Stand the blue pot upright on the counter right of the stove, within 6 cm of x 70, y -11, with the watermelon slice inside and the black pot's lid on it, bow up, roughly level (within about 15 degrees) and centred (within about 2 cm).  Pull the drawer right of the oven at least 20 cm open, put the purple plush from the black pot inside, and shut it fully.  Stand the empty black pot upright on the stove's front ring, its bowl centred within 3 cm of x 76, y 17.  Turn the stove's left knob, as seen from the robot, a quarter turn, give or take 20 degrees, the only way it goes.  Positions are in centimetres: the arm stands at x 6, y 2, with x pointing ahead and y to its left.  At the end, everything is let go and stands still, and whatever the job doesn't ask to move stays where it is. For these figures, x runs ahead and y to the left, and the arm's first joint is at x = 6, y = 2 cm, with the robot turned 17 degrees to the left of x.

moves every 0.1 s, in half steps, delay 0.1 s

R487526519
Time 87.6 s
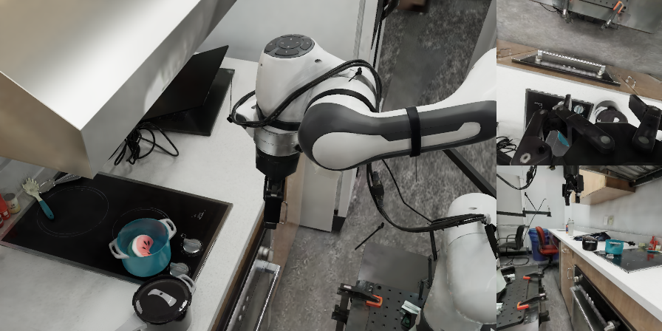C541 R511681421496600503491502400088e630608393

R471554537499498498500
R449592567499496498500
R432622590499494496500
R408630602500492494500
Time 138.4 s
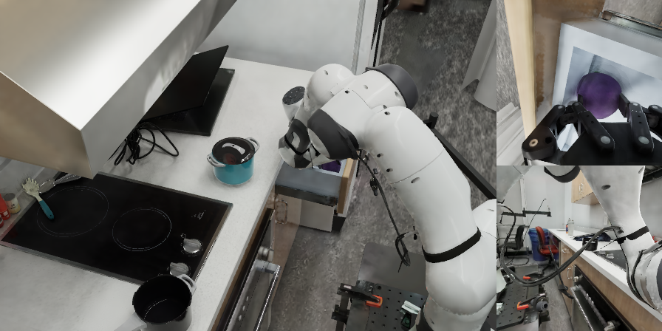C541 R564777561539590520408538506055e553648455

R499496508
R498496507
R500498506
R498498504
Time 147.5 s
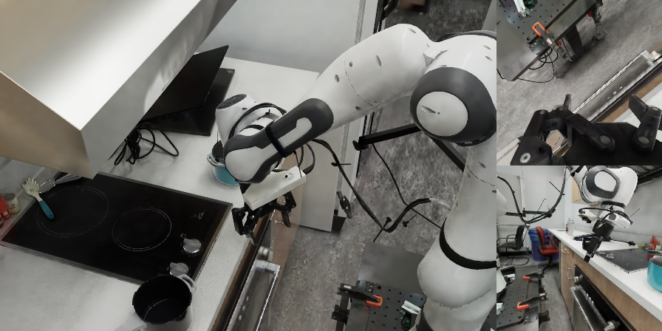C541 R512737452528593477413514453088e579607417

R416444385530592480500
R409448383533600493500
R408452376532604507500
R407456369534604518500
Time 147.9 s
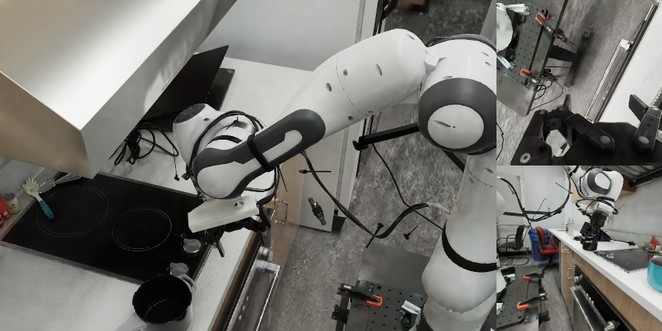C541 R496728434528595483404528498088e577607411

R410466366533598527500
R419478364533590530500
R435502374528574526500
R444522388521558522500
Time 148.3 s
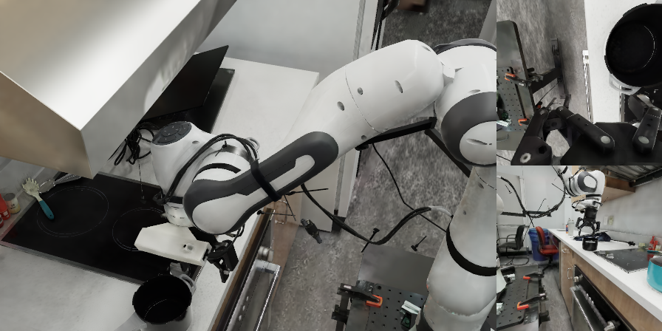C541 R477721412509599493411511544088e579605404

R459536424514538514500
R467544449506526508500
R482542481500516503500
R491534502497512500500
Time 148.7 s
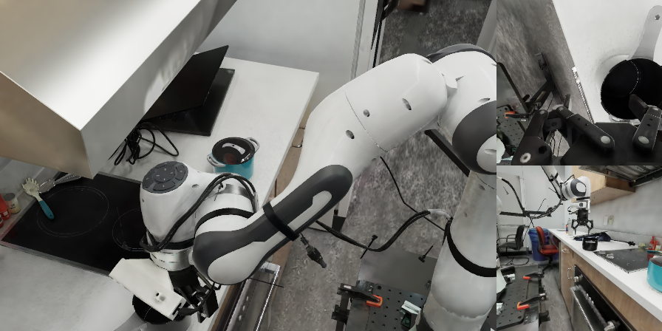C541 R469722395500600502420499560088e578606401

R496526514496508498500
R500518518496506498500
R503516519497506500500
R506514519497506500500
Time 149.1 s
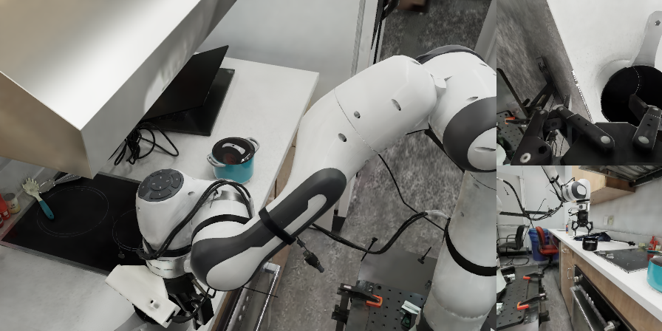C541 R468724394500600501421499561088e575606402

R506514516
R506512513
R506510508
R507506502
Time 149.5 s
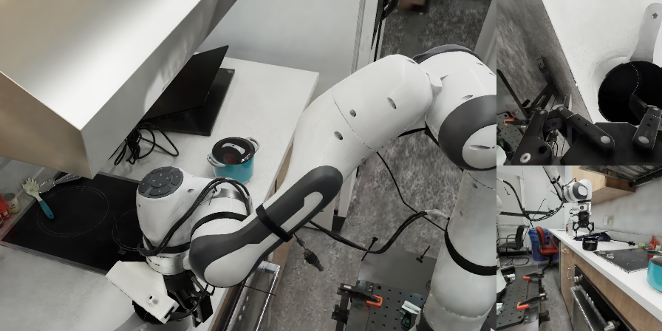C541 R468726397500600500422500563088e575607403

R509502498
R506498495
R505496496
R505494496
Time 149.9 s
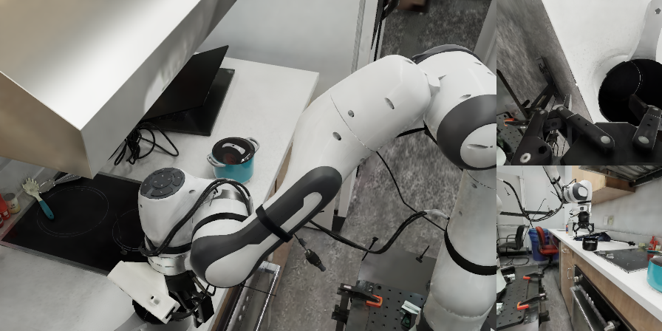C541 R468727397500600500423500563088e574607404

R505494496
R505494496
R503494497
R503496500
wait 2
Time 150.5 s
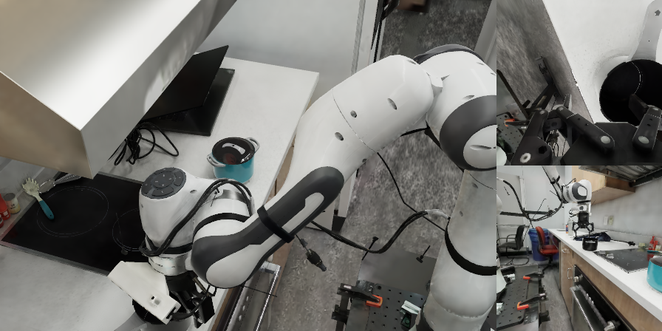C541 R468726396500600500423500564088e575607403

hold
hold
hold
R498514501499500498460
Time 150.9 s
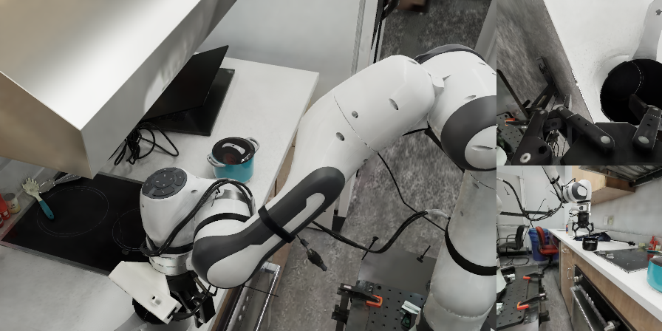C541 R469726396500600500423500563088e575606403

R498526501499500498460
R498534501499500498460
R494540502500500500460
R491534502500500500460
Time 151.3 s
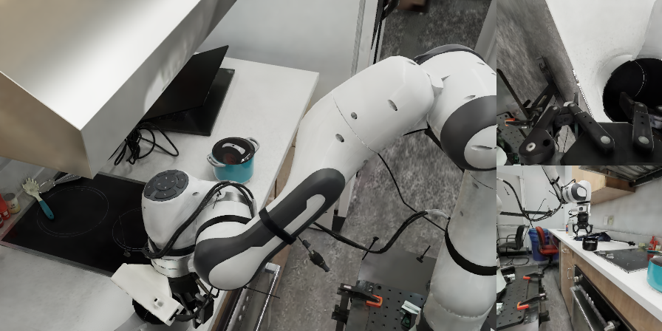C541 R470728396500600500423500563060e575607403

R490526503500500500460
R488518505502500499460
R487512506503500500464
R487510506503500500474
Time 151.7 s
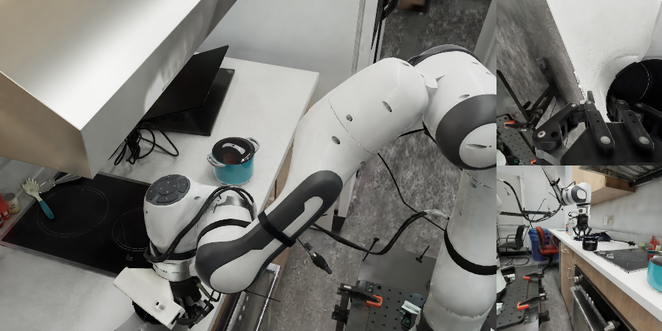C541 R470730396500600499423501563021e574607404

R488510508503500500484
R488510505503500500494
R491510502
R494510500
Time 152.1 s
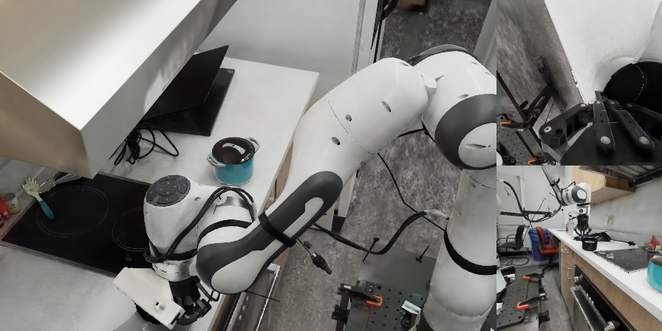C541 R469730397499600500422499563004e574607404

R497512497
R500484497
R502458496
R503440497
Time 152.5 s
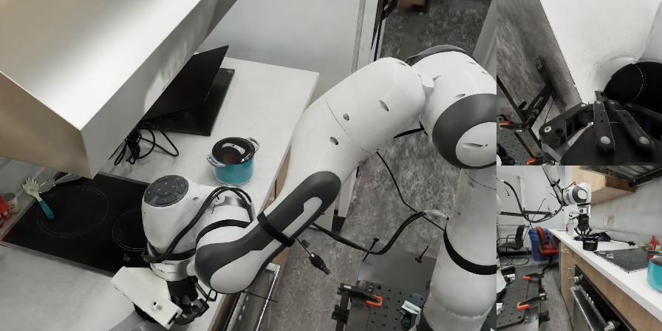C541 R468730397499600501422499563004e573607404

R503422495
R506430495
R510444494
R515458493
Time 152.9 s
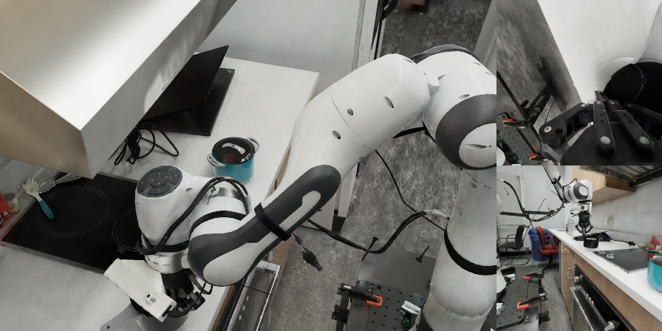C541 R466725398499600501423499564004e574607404

R516468491
R516472491
R513472491
R512474492
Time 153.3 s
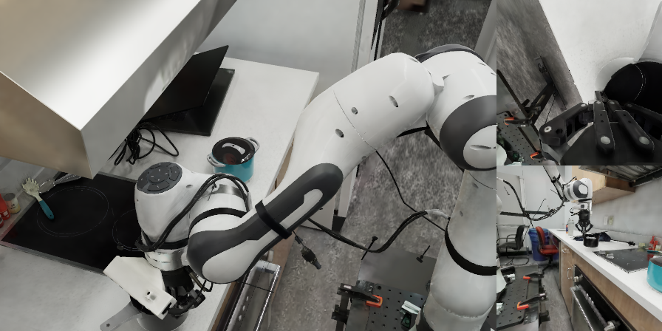C541 R467723397500600501423500564004e575606403

R507480496
R506488498
R504498499
R503506500
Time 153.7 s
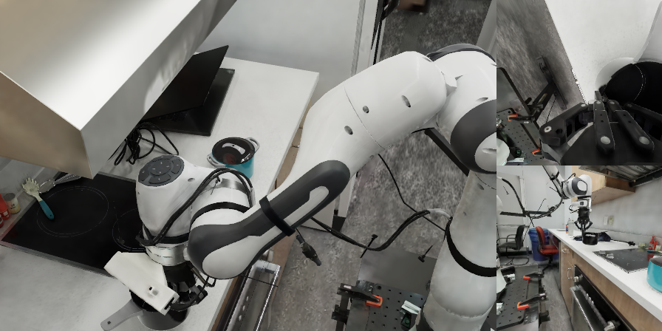C541 R468719396500600500422500563004e578606401

R501508502
R501510502
R500508503
R498506501
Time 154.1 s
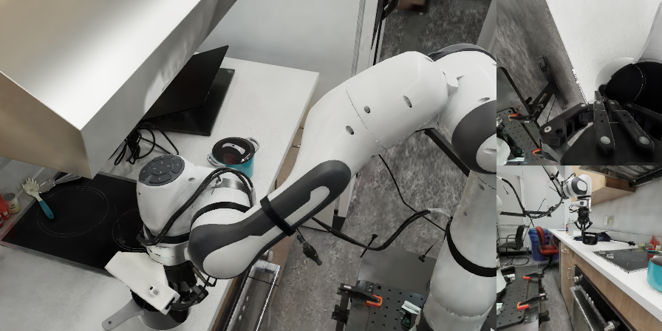C541 R469720397500600500422500563004e578606401

R497504500
R496504498
R496504498
R496502498
R494502500
R494502500
R494502500
R494500500
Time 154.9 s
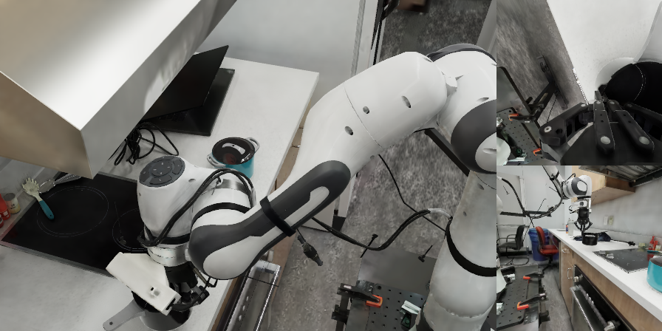C541 R469720397500600500422500563004e578606401

hold
hold
hold
R487494534
R478488566
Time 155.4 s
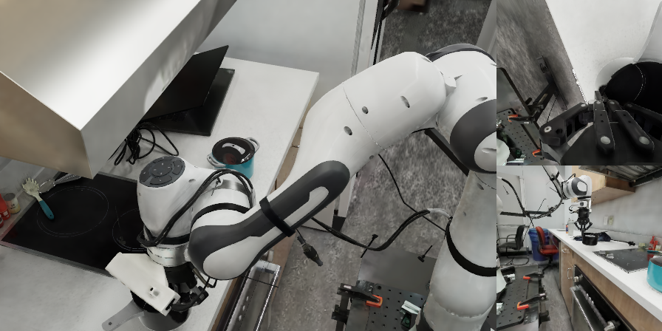C541 R468720397500600500422500563004e578606402

R461480615
R447476650
R441480671
R439486678500498494496
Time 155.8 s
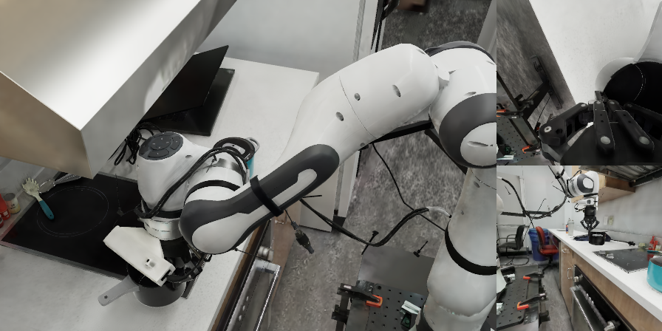C541 R464718412497600500423498564004e576607405

R439498675499498493496
R436506672499498493496
R439514660499498493496
R441520650499498493496
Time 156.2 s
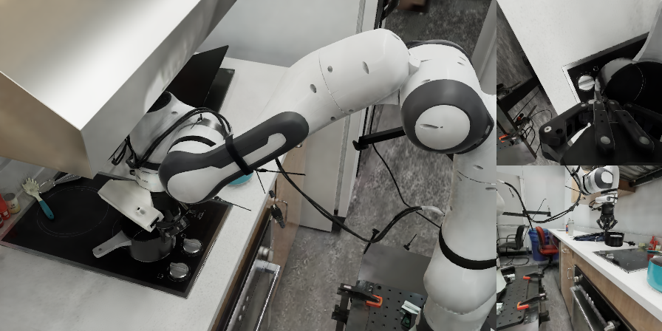C541 R456716439497600500423498564004e569611416

R449524622501498492496
R458524599501498492496
R471538564501498492496
R481550540502498493496
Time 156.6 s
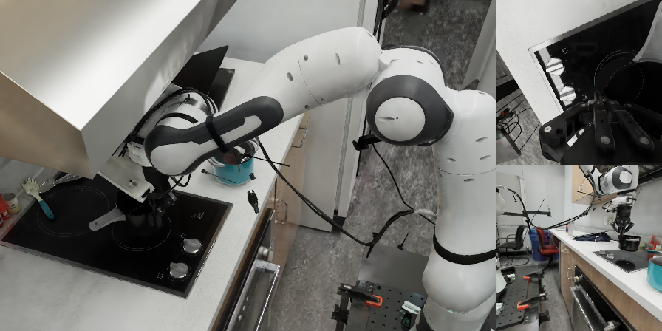C541 R449720457497600499423498564004e561618426

R491552521502498493496
R495550512503498495496
R495532510505498496496
R495518510505498496496e482510491
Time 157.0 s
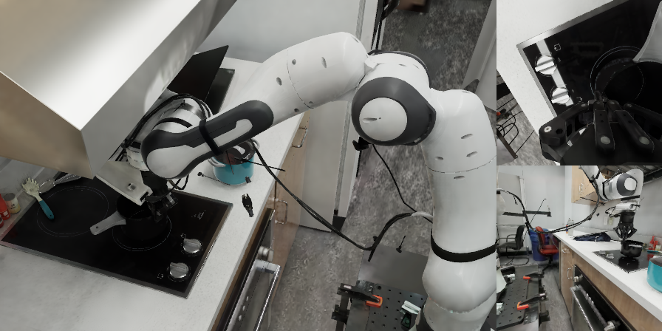C541 R448727460499600497423501564004e558622430

R495506510506498498496
R495500507506498498496
R493498501
R494498500
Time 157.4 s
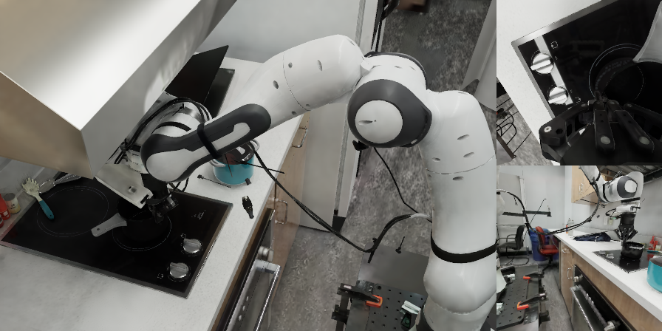C541 R448728461499600499423500564004e557622430

hold
hold
hold
R503500500
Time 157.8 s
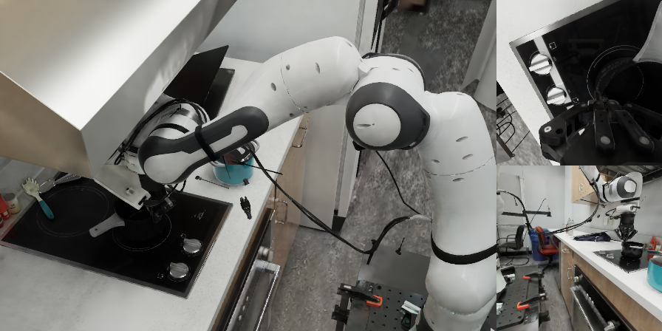C541 R447728461500600500422499563004e556622429

R504500499
R504500499
R504500499
hold
hold
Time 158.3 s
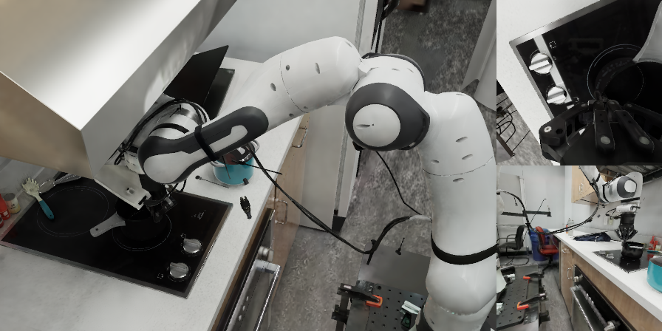C541 R447728461500600500422500563004e556622429

hold
hold
R500500497500500500540
R499498498500500500540
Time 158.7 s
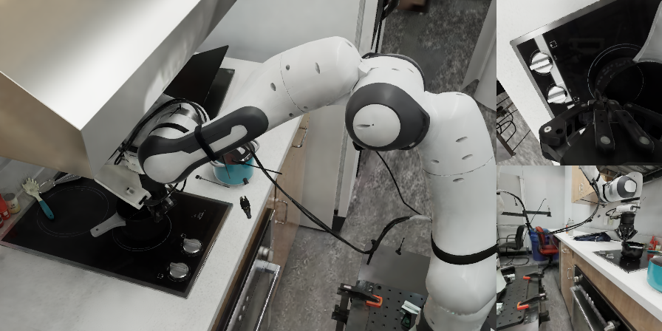C541 R447728461500600500422500563004e556622429

R500474497500500500540
R503450495500500500535
R510446484500484500525
R516450473500466500516
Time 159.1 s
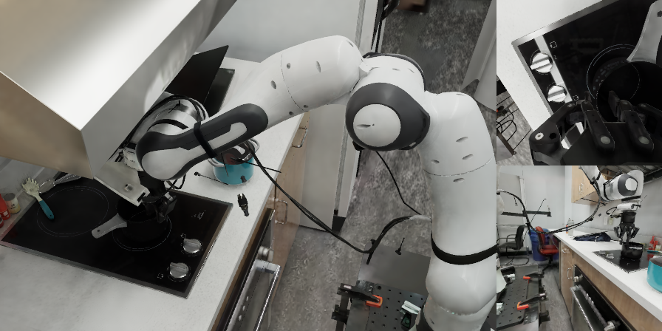C541 R447725461500600500422500563038e556622428

R531468456500436500507
R543484442500414500500
R556498434500400500500
R564506430502394499500
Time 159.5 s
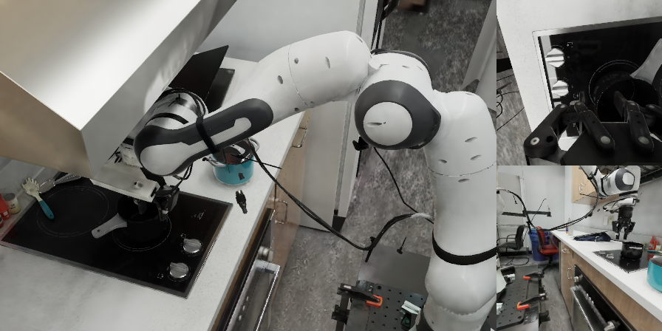C541 R447720455500600499406501534050e559619426

R567508430503390500500
R565508429503388503500
R562514437504388505500
R560520444505388506500
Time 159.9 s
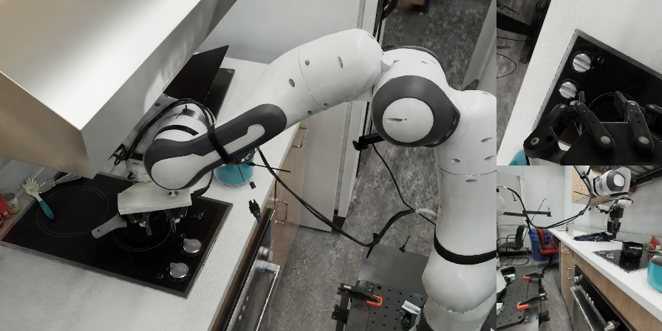C541 R453721444502600497402502478050e563616423

R551536462505388506500
R545550475504388505500
R533560490504396505500
R525564502505404506500e501500502
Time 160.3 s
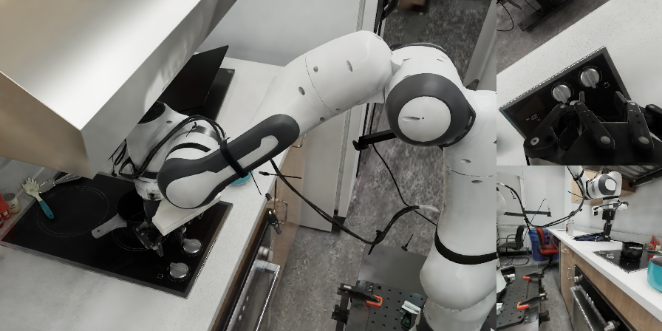C541 R458725436502600497430499429050e566613421

R515564508505424506500e494504505
R508564509507442505500
R505564509507464505500
R502564506508480504500
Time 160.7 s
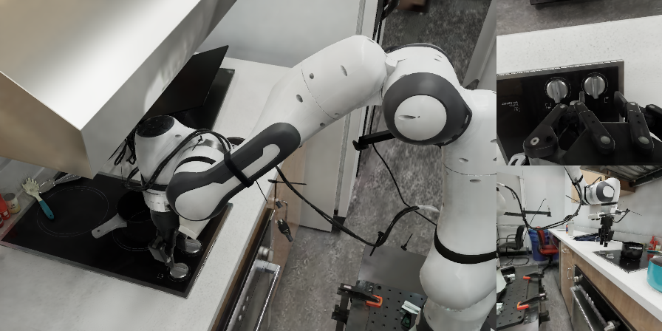C541 R461733436502600496460497408050e565614423

R501558504508490504500
R501550504508494504500
R498534504508496506500
R500520506508496506500
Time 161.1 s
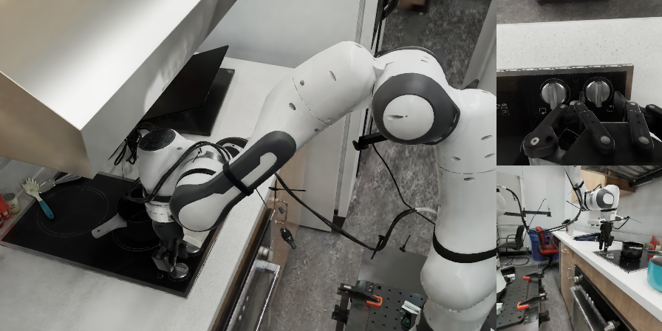C541 R461740436502600496465497406050e563616425

R501512504510498505500
R504508505508498504500
R504508505508498504500
R504508505508498504500
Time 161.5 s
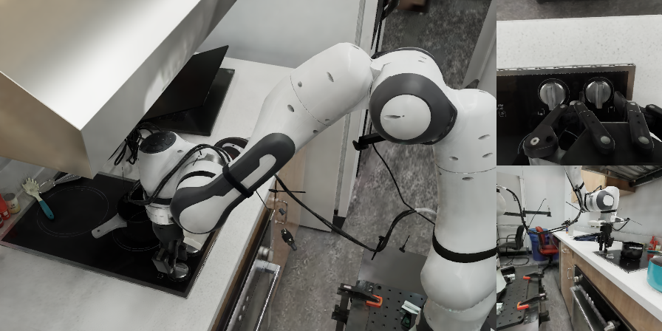C541 R460741436502600496466497406050e562617426

R503506503508498504500
R504504502505500503500
R504498499
R504496502
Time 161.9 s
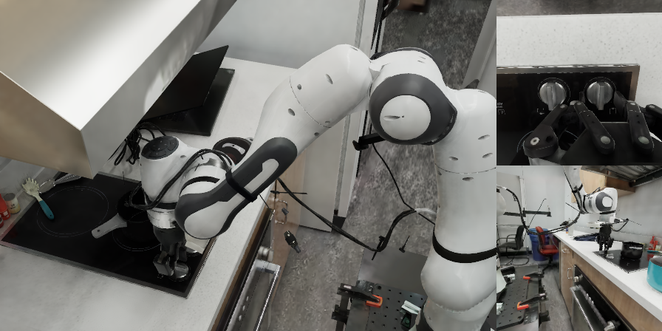C541 R460743436500600499467499406050e562617425

R505492503
R503492503
R504494502
hold
